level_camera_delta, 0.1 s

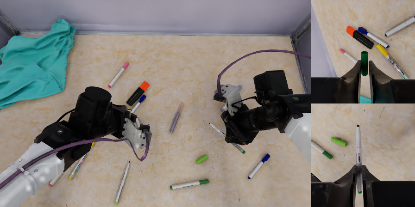R 212 643 142, -45 89 8, 66 27 70, 9. L -97 627 218, 53 72 44, -20 61 -76, 11. Camera 747, 0 93 36, 100 1 0

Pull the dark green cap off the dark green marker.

R531504506503504496491 L473525487473495505489
